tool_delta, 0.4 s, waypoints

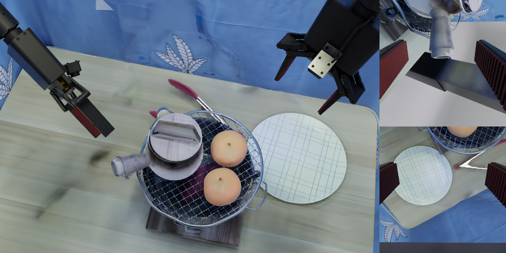R 193 648 438, -18 98 4, -76 -17 62, 85. L -164 728 408, 63 58 -51, 41 -81 -42, 70. Camera 1024, 0 87 50, 100 0 0

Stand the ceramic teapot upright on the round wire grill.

done
